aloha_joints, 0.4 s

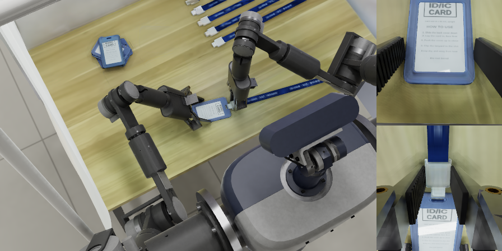R joints -57 87 50 -96 25 120 148, 381 -133 17, -1 -2 -100, -98 19 0, 25. L joints 56 112 80 68 -14 -105 -86, 403 -37 10, -13 -60 -79, -98 22 0, 67. Camera -137 310 1518, 32 -17 -93, -48 -88 0
[0.982, 1.953, 1.397, 1.180, -0.253, -1.835, -1.494, 0.90, -0.987, 1.527, 0.877, -1.683, 0.441, 2.099, 2.583, 0.33]

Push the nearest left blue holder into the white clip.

[0.987, 1.956, 1.400, 1.191, -0.249, -1.833, -1.501, 0.76, -0.997, 1.539, 0.893, -1.680, 0.427, 2.094, 2.562, 0.20]
